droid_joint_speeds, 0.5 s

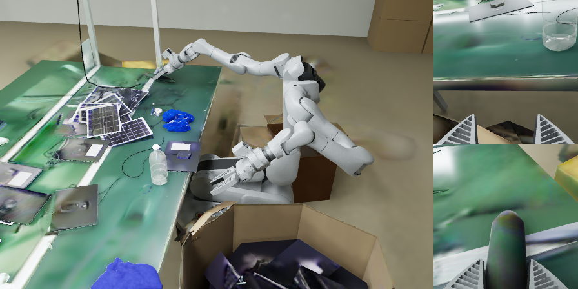R joints -22 -37 -16 -49 39 -59 -10, 816 -560 20, 73 -26 -63, -33 -94 0, 46. L joints 144 17 -94 -162 -86 68 5, 296 496 56, 79 22 -57, 16 -97 -16, 61. Camera 129 1623 1037, 11 -82 -56, -99 -14 0

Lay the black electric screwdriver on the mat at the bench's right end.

[-0.06, -0.03, 0.06, -0.12, 0.04, -0.07, -0.05, 0.65, 0.19, 0.10, 0.04, -0.01, -0.23, -0.22, 0.26, 0.49]
